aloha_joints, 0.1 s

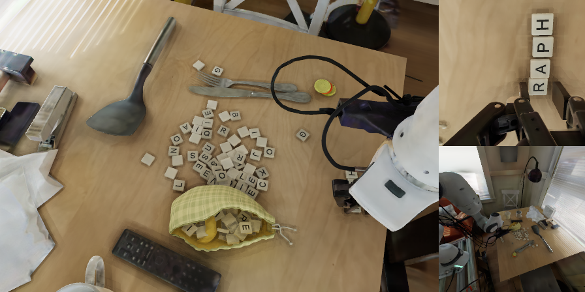R joints -8 17 11 -153 -20 169 -68, 402 47 17, 0 0 -100, -100 -1 0, 30. Camera 620 214 539, 4 -45 -89, -100 -7 -1
[-0.148, 0.294, 0.189, -2.664, -0.347, 2.943, -1.190, 0.34]

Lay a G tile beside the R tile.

[-0.163, 0.274, 0.205, -2.669, -0.329, 2.928, -1.207, 0.45]
